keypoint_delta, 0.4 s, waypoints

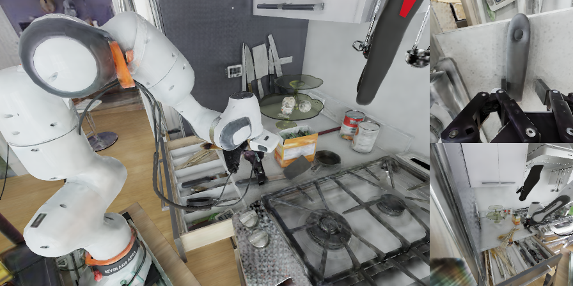R 110 574 577, 17 98 2, -11 0 99, 47. Camera 590, -6 57 82, 99 10 0

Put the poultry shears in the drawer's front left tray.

R492481501501500502502501493
